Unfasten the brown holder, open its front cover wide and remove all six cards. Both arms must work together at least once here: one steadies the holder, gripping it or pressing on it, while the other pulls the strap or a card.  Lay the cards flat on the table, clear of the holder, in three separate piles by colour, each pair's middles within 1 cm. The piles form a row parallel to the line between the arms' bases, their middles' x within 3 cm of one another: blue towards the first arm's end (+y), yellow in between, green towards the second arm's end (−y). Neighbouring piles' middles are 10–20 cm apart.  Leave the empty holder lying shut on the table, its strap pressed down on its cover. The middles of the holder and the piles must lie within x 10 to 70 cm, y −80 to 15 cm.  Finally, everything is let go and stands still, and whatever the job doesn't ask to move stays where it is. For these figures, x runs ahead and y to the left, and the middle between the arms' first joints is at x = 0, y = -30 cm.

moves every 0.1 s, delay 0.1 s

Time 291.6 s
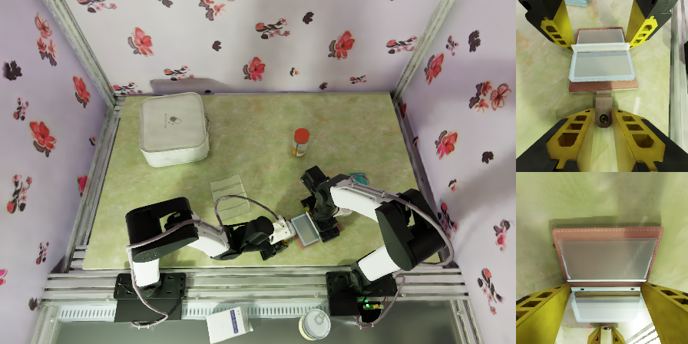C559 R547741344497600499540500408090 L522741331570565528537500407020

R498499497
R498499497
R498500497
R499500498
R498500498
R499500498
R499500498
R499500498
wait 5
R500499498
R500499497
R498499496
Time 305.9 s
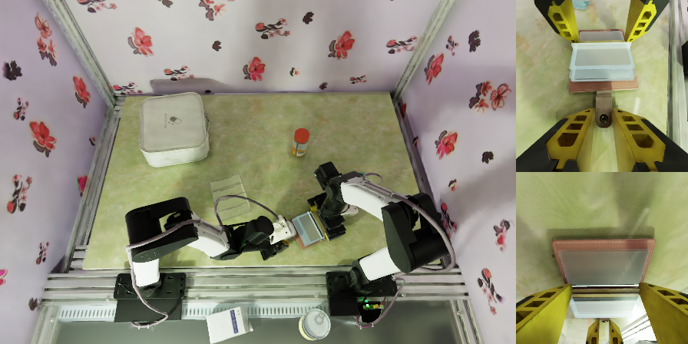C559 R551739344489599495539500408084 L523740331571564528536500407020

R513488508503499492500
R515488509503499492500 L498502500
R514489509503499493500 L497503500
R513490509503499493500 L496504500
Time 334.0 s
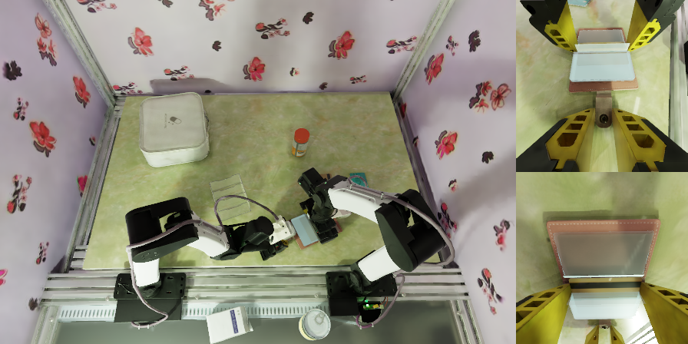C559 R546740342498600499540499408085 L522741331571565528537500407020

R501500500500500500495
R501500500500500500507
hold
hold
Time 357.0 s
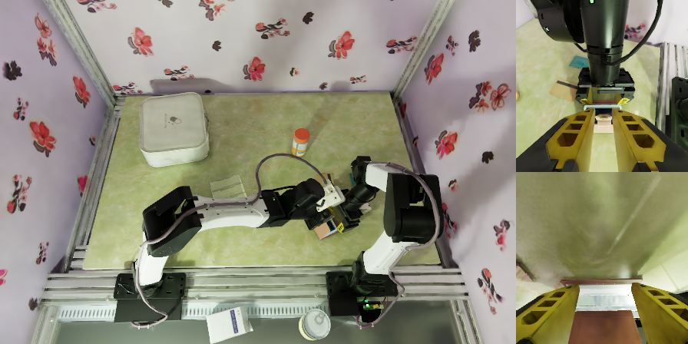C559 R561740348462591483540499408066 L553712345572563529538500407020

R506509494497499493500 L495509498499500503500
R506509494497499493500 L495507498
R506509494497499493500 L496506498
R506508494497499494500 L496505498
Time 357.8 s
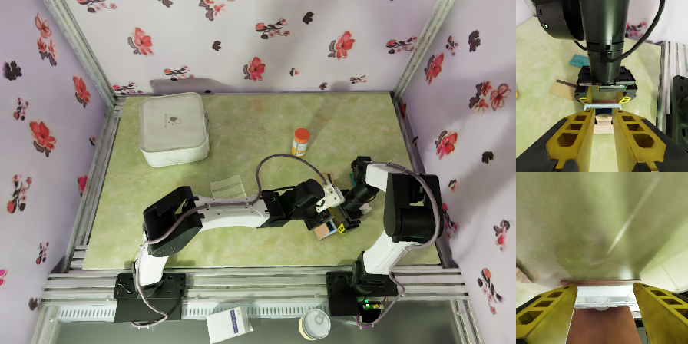C559 R561740348462591482540499408078 L553713345572563529537500407020

R508496505 L496505498
R511495507 L496505498
R513494508 L496505498
R510490508 L496505498
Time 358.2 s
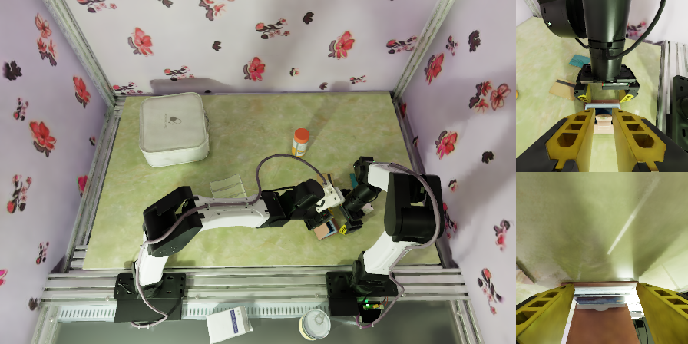C559 R563740349462591484539500408079 L553713345572563529537500407020

R507486506 L496505498
R503482501499498498500 L496505498
R501480499498499498500 L496505498
R501483498498499498500 L496505498
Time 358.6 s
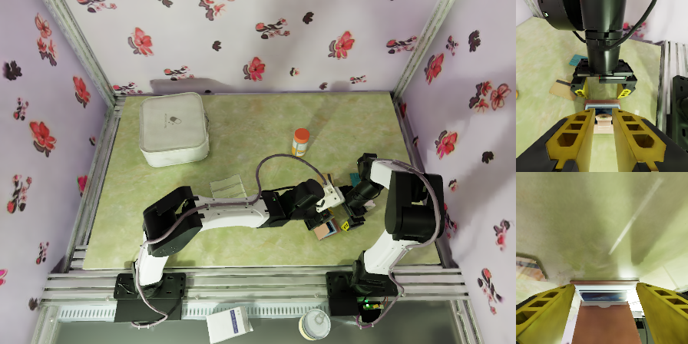C559 R564738350461591484540500408079 L553713345572563529537500407020

R502485500 L496505498
R502487500 L496505498
R502488501 L496505498
R502488502 L496505498
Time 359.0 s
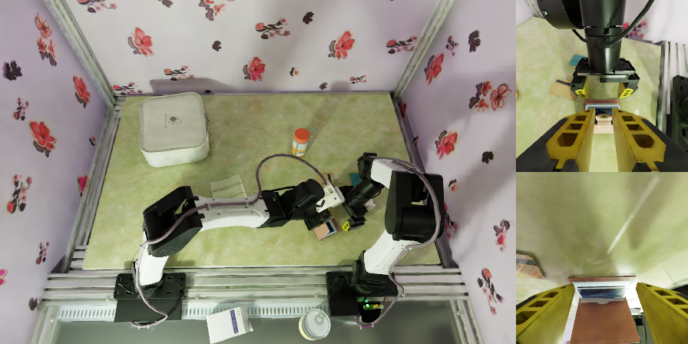C559 R564738349461590482540499408079 L553713345572563529537500407020

R502488502501499497500 L496505498
R502490502502499498500 L496505498
R502494500 L496505498
R502498499 L496505498
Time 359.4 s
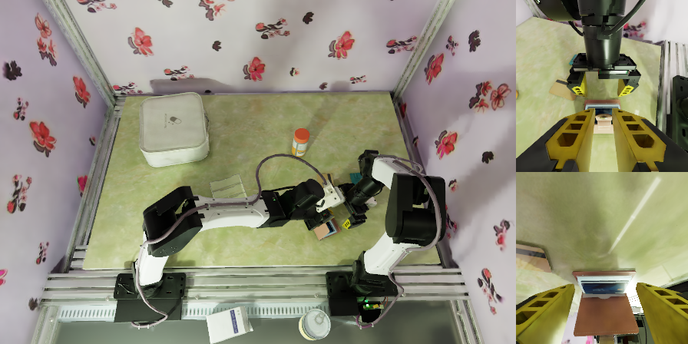C559 R564735350461591484540500408079 L553713345572563529537500407020

L496505498
L496505498
L496505498
L496505498
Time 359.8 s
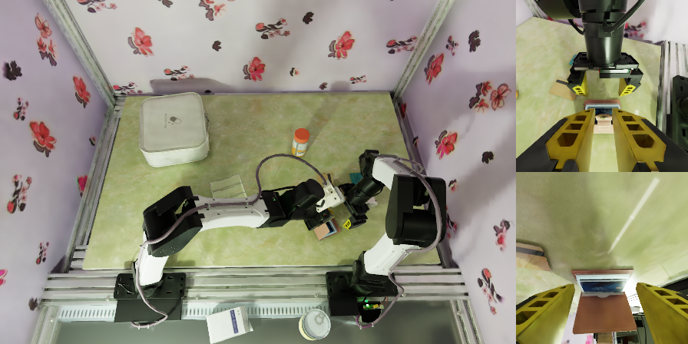C559 R564734350462591483540500408079 L553713345572563529537500407020

L496505498
L496505498
R492502498500500500508 L489503495
R485503495500500499508 L483502493
R479504492 L476503489
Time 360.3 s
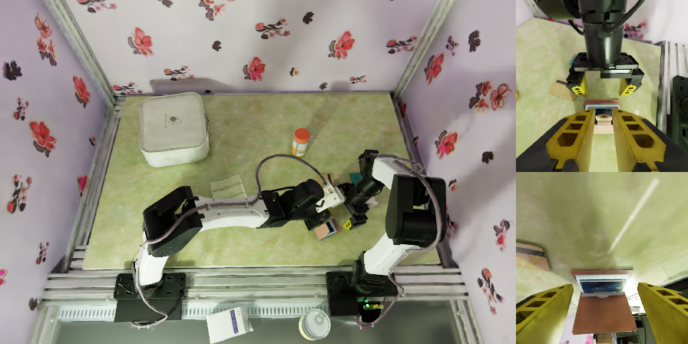C559 R563734350463591482541499409086 L552713345573562529537500407020

R477505490 L473504488499500503500
R483509492500503500500 L473506487499500503500
R488512496500504501500 L474508487499500503500
R493514499501504501500 L475510488
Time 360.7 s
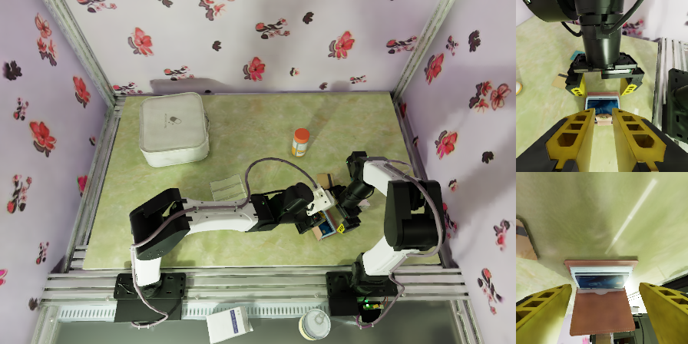C559 R558735347465592481543498410086 L545713342573563529537500407020

R494514499501503501500 L475512488499500503500
R494512499 L483509491
R495511498 L489502493
R496511498 L501481498503500492500
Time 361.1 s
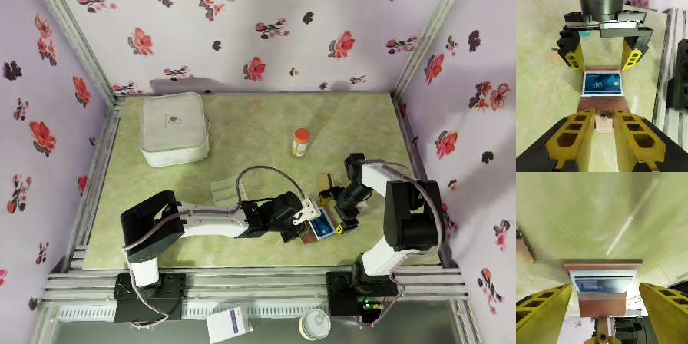C559 R557736347465592483542499409086 L535724338564572525537499407021

R496511496 L506472500505499488500
R496510496 L511466501505499486500
R496510496 L515461503506499484500
R497510496 L517457503506500483500
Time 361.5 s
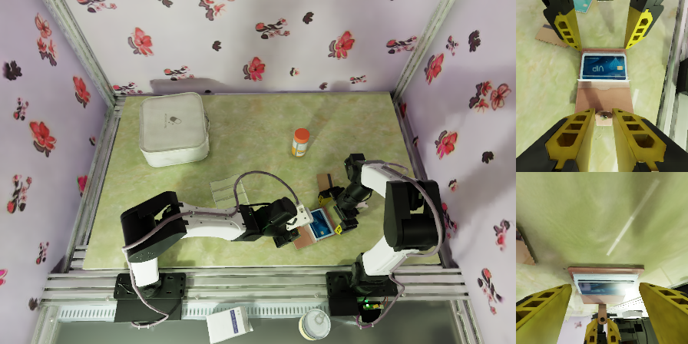C559 R557737347465592484541500409086 L529730336559577523537500407020

R497510496 L516457503506500482500
R497509496 L516457503506500482500
R497507498 L516457503507500483500
R497505499 L519455504507500483500
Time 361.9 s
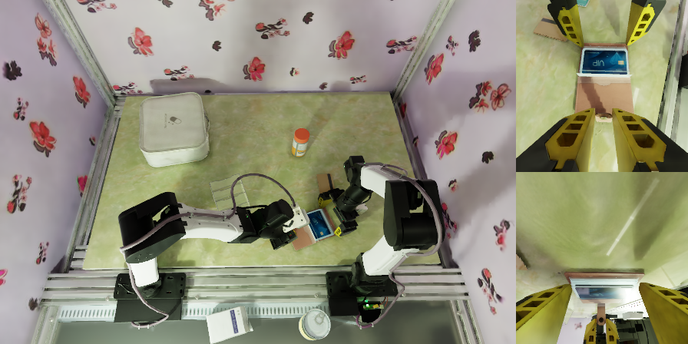C559 R557739347465592484541500409086 L527732335559577523537500407020

R497504498 L522453505507500482500
R497503498 L523453505506500482500
R497503497 L523453505506500482500
R497503497 L523453505506500483500
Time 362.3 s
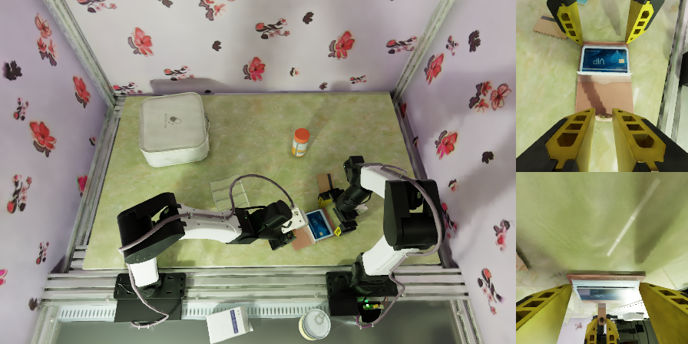C559 R557739347465592484541500409086 L526732335560577523537500407020

R497503498 L523453505506500483500
R498501499 L523455505506500483500
R498501499 L521462505505499485500
R498501499 L519472506504499488500
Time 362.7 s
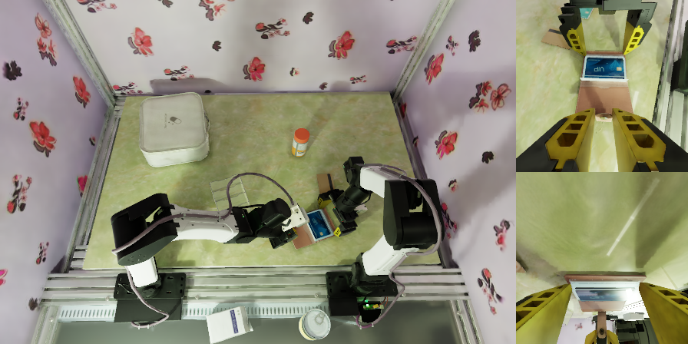C559 R557739347464592484540499408086 L528725335565572525537500407020

R498501499 L515481505503499491500
L512487504502499493500
L509490503502499495500
L506494502501499497500
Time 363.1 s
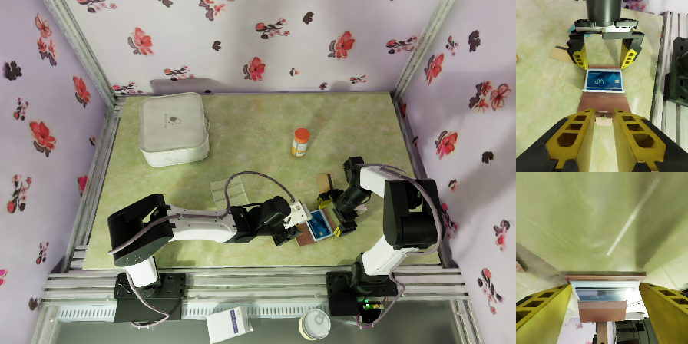C559 R557739347464592484540499408086 L531721336570566527537500407020

L503497501
hold
L500502500
L498504500
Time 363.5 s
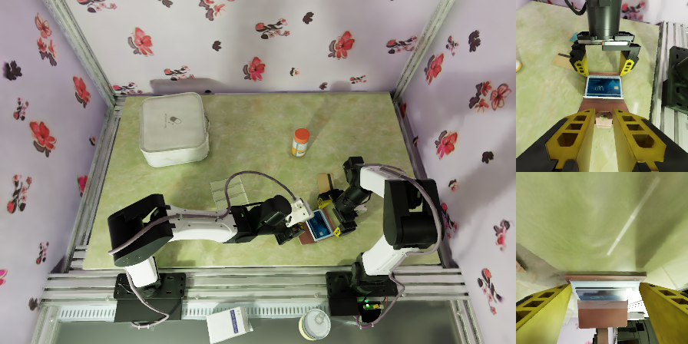C559 R557739347464592484540499408086 L533719337571564528537500407020

L498505500
L497506499
L497505499
L497505499
L497505499
L497505499
L497505499
L498505499
L498504500
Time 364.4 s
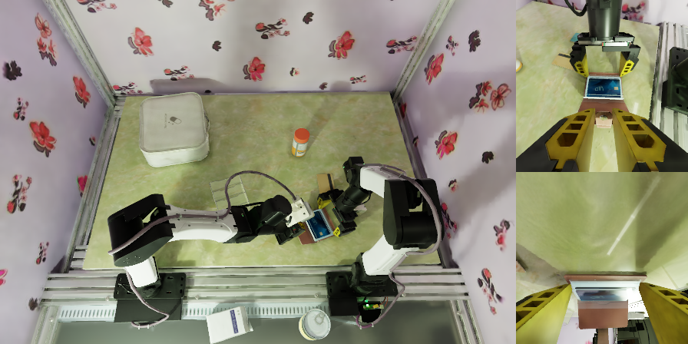C559 R557740347464592484540500408086 L532719337571565528538500407020

L498503500
L499503500
L500502500
hold
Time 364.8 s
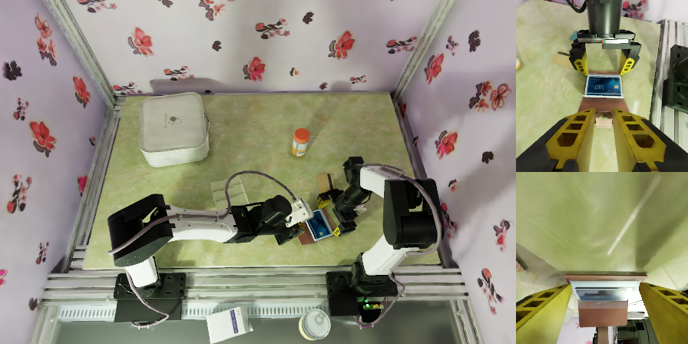C559 R556740347463592484540500408086 L532720337570565528538500407020

hold
R501498499
R501495499500501500500
R499493499
R497490498500502500500
R493491496
R491491495
R490492493
R493493494
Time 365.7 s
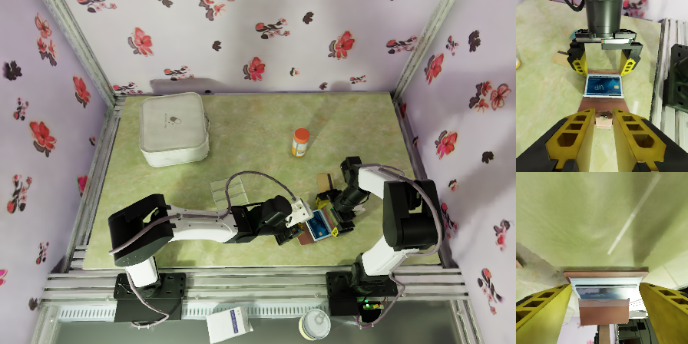C559 R554739346463592484539499408086 L532720337570566528538500407020

R495496496
R497499497
R498502497
R499504497
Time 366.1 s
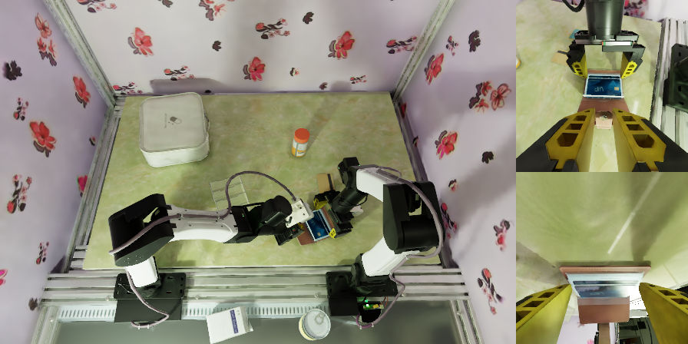C559 R553739345463591484538499407086 L532721337570566528538500407020

R499504497
R499503497
R499503497
R500503497
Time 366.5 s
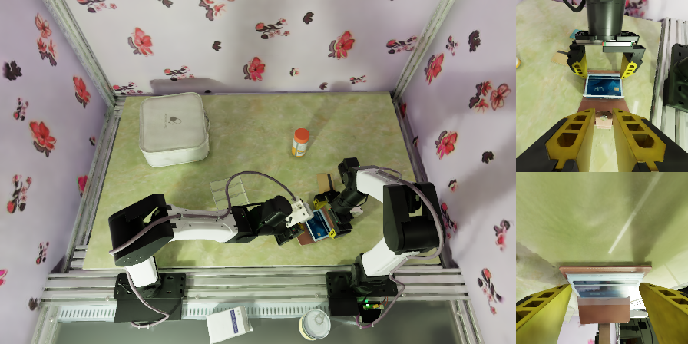C559 R553739345462591484538500407086 L532720337570566528538500407020

R500503497
R500503497
R500503497
R500503497
R500503497 L492504497
R500503497 L483509494
R500503497 L476517491
R500503497 L471522489
R501503497 L475519490
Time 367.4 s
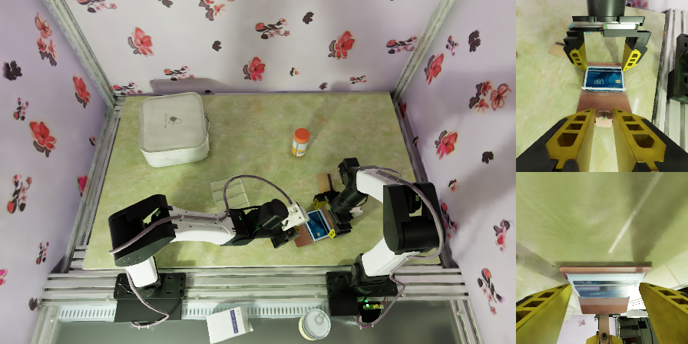C559 R552739345461591484538500407086 L527728335567569528538500408020

R502502498 L481513492501501496500
R504502499 L487508494501501496500
R504502499 L487509494501501497500
R504502499 L487511494
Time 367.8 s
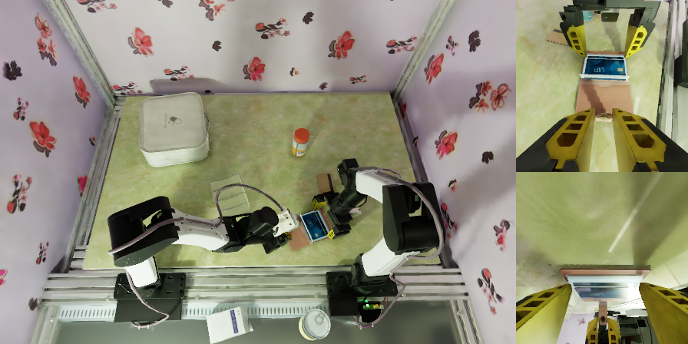C559 R552739345461591484538500407086 L523731334569566528538500408020

R504502499 L486513494
R504502499 L486515494
R504502499 L487514494
R504502499 L486517494
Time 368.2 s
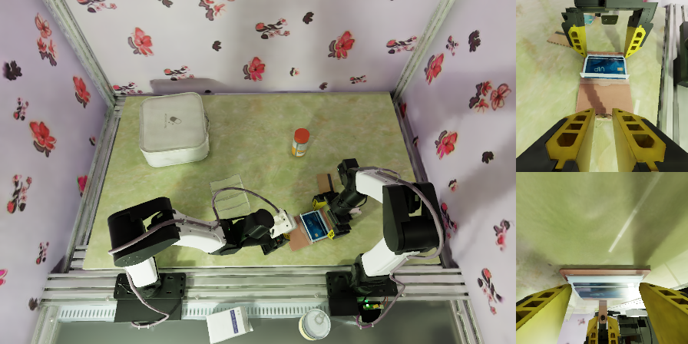C559 R552739345461591484538500407086 L523732333572563529538500408020

R504502499 L485520493498501503500
R504502499 L484522493498501503500
R504502499 L484524493498501504500
R504502499 L484524493498501505500
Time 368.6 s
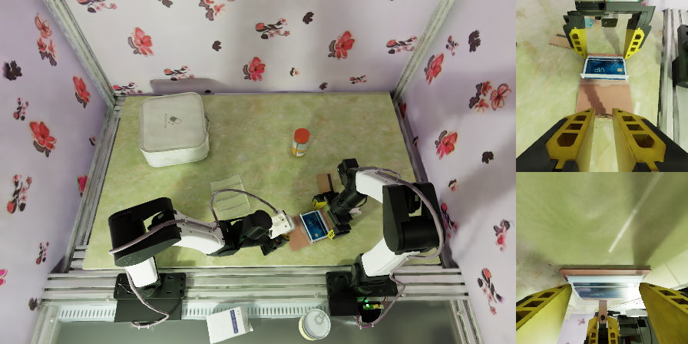C559 R552739345461591484538500407086 L523732333574560530538500408020

R504502499 L483524492497501506500
R504502499 L482524492497501507500
R504502499 L482524492497501508500
R504502499 L482524492497501508500
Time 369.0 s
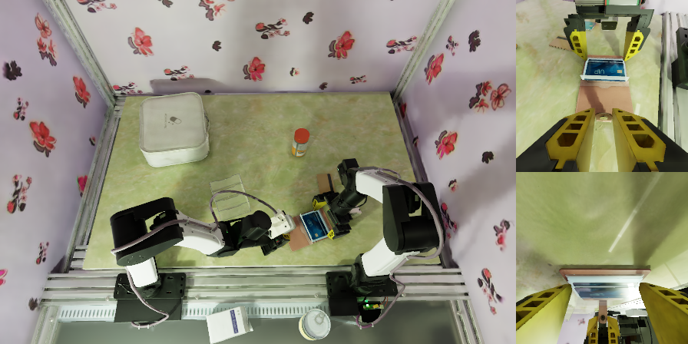C559 R552739345461591484538500407086 L523732333574559531538500408020

R504502499 L482524492497501508500
R504502499 L482524492497501508500
R504502499 L483523493496501509500
R504502499 L485522494496501509500
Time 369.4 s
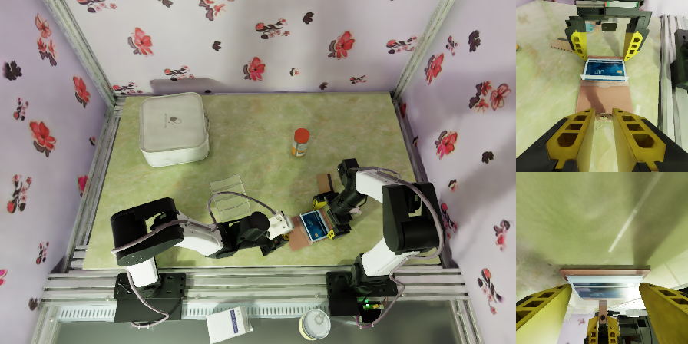C559 R552739345461591484538500407086 L523731333576558531538500408020

R504502499 L485522494496500509500
R504502499 L485522493497500509500
R504502499 L486513494497500509500
R504502499 L487504495496500509500
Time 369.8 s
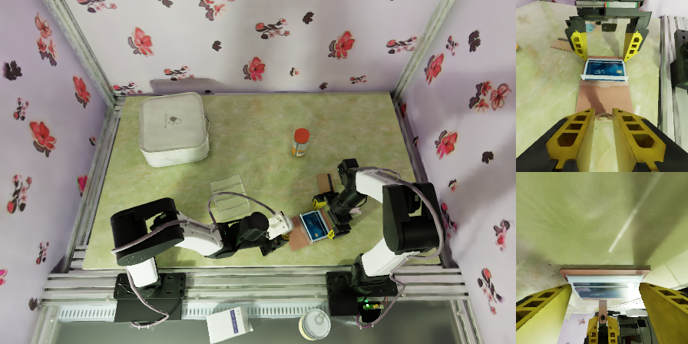C559 R552739345461591484538500407086 L522732333576557531538500408020

R504502499 L482507493496501509500
R504502499 L478510492496501509500
R504502499 L481510493497500507500
R504502499 L481512492498501506500
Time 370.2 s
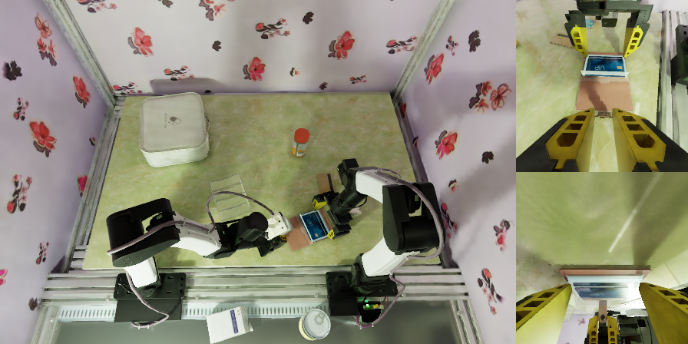C559 R552739345461591484538500407086 L520732332574560530538500408021

R504502499 L482512492498501506500
R504502499 L482513493498501506500
R504502499 L485512493498501505500
R504502499 L485512494498501505500
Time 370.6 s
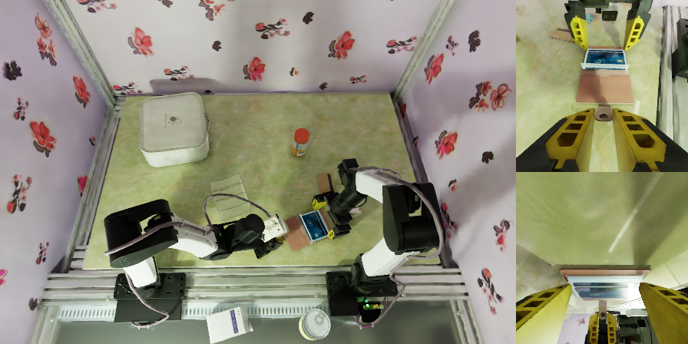C559 R552739345461591484538500407086 L517734331573561530538500408021

R504502499 L486513494498501505500
R504502499 L486513494498501504500
R505502499500499497500 L489511495499501503500
R506502500500499497500 L491508496499500503500
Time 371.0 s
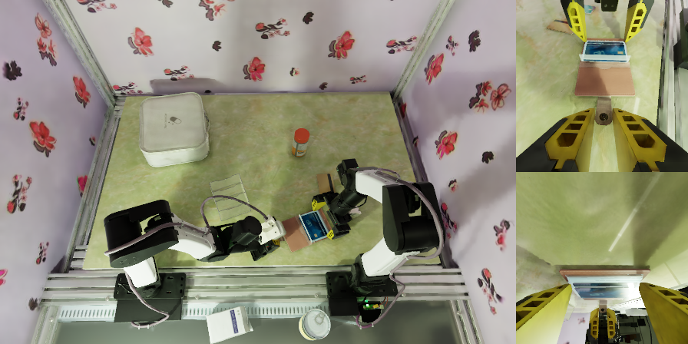C559 R551739344460590484538500407086 L515737330572563529538499407021

R506502500500499497500 L494506497
R506502500500500497500 L495504498
R506502500501500497500 L495504499
R506502500501500497500 L495503499
R505502500501499497500 L495503499
R505501500501499497500 L495503499
R505501500500499497500 L495503499
R505502500500500497500 L498502500500500502540
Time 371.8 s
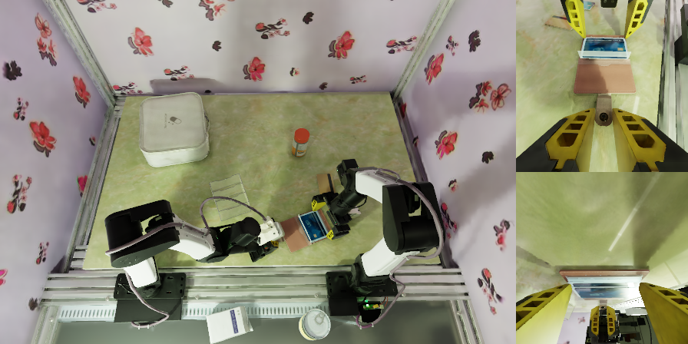C559 R551739344460590484538500407086 L514737330572564528538499407021

R505501500501499497500 L501501501500500502540
R505501500501499497500 L505495502500500500540
R505502500500500497500 L511488505502500496531
R505501500501500497500 L515482506501500498521
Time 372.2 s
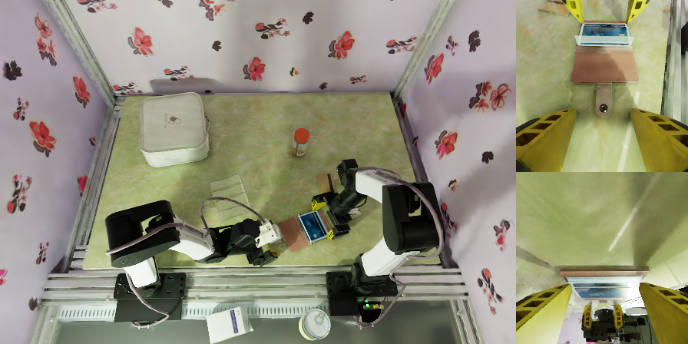C559 R551739344460590484538500407086 L511741328568568527537500407084

R505501500501500497500 L518476507500500499506
R505502500500500497500 L526476510498501506500
R505501500501500497500 L533477512496502512500
R505501500500500497500 L539478514494502515500
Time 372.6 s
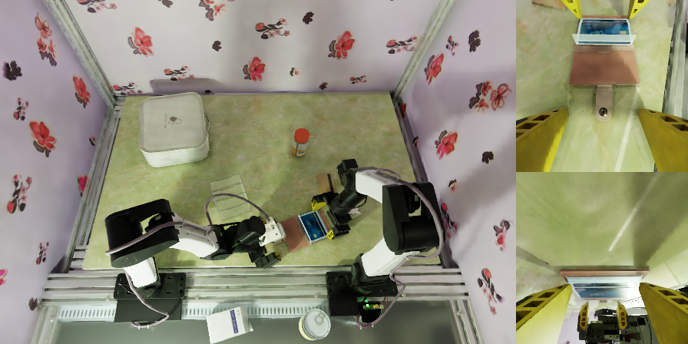C559 R551739344460590484538500407086 L514740329563573525537500407089

R505501500500500497500 L535486513494503517500
R505502500500500497500 L520496508494502515500
R505501500501500497500 L513500505496502510500
R505501500501500497500 L513498506498501505500
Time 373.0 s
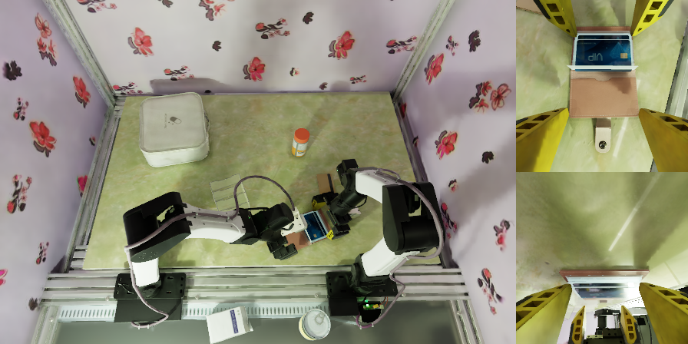C559 R551739344460590484538500407086 L523738333550584520536500407089

R505501500501500497500 L520492508
R505502500500500497500 L524486510501501496500
R505501500500500497500 L524487510502501494500
R505501500501500497500 L524488510502501494500
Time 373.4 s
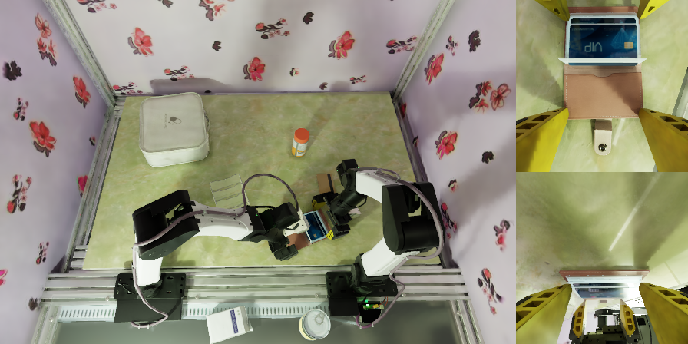C559 R551739344460590484538500407086 L524740333544588517536500407089

R505501501501500497500 L525489510502501494500
R505501500500500497500 L526490511502501494500
R505501500500500497500 L526491511502501494500
R505501500500500497500 L523491510502501494500
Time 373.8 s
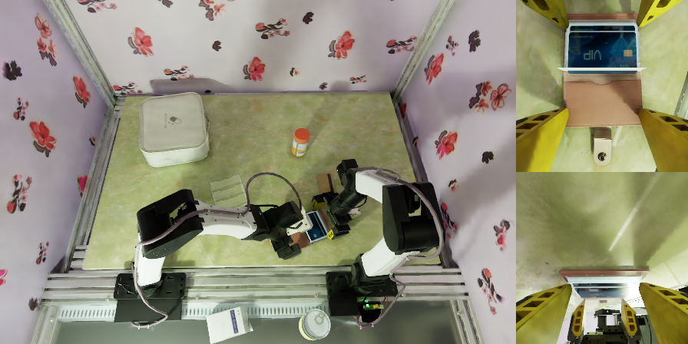C559 R551739344460590484538500407086 L527740334545588517535500406089

R505501500500500497500 L520491509502501495500
R505501500501500497500 L500500500500500500500
R505501500500500497500 L500500500
R505501500500500497500
R505501500501500497500
R505501500501500497500 L503498501
R505501500500500497500 L505495503
R505501500500500497500 L509495505
R505501500500500497500 L513494507
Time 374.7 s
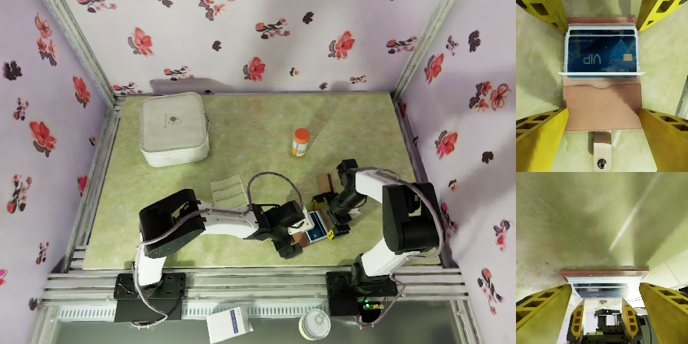C559 R551739344460590484538500407086 L527741334544588517535500406089

R505501500500500497500 L516495508
R505501500500500497500 L518496509
R505501500500500497500 L519496510
R505501500500500497500 L520496510501500497500
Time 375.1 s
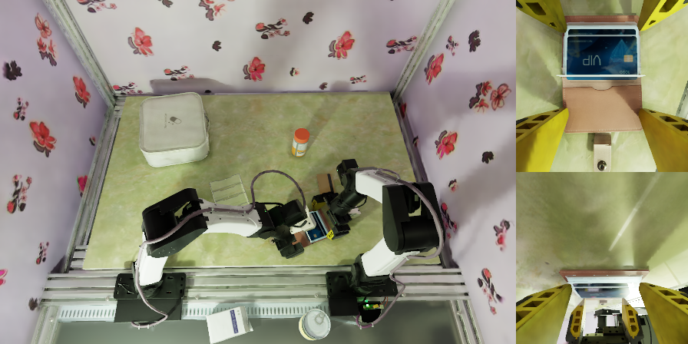C559 R551739344460590484538500407086 L528741334542590515535500406089

R505501500501500497500 L521497510501500496500
R505501500500500497500 L522497511502500496500
R505501500500500497500 L519497511502500496500
R505501500500500497500 L517497509502500496500
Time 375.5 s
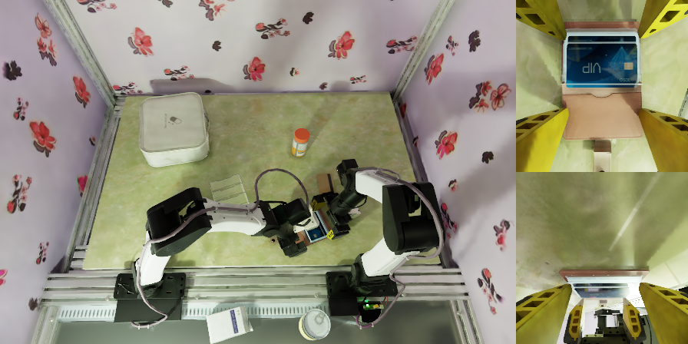C559 R551739344460590484538500407086 L530741335541590515535500406090

R505501500500500497500 L515497508501500496500
R505501500500500497500 L515497508501500496500
R505501500500500497500 L515497508501500496500
R505501500501500497500 L515497508502500496500
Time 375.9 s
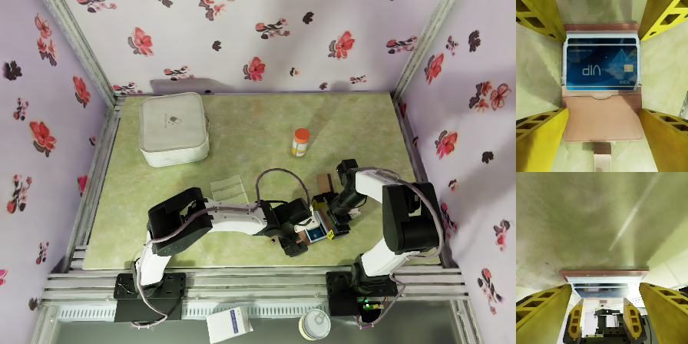C559 R551739344460590484538500407086 L530741335541590515535500406090

R505501500501500497500 L515497509502500496500
R505501500500500497500 L515497509502500495500
R505501500500500497500 L515497508502500495500
R505501500500500497500 L513495508502500495500
R505501501501500497500 L511493507502500495500
R505501500500500497500 L510491506501500495500
R505501500500500497500 L508489506501500495500
R505501500500500497500 L508489506502500496500
R505501500501500497500 L508489507502500496500
R505501500500500497500 L508489507502500496500
R505501500500500497500 L508489506502500495500
R505501500501500497500 L508489506502500496500
R505501500500500497500 L508490506502500496500
R505501500500500497500 L508490506502500496500
R505501500501500497500 L508489506501500495500
R505501500501500497500 L509486506501500495500
R505501500500500497500 L509482506501500496500
R505501500500500497500 L510478507502500496500
R505501500500500497500 L510475507502500496500
R505501500500500497500 L511475508502500495500
R505501500500500497500 L512475508502500494500
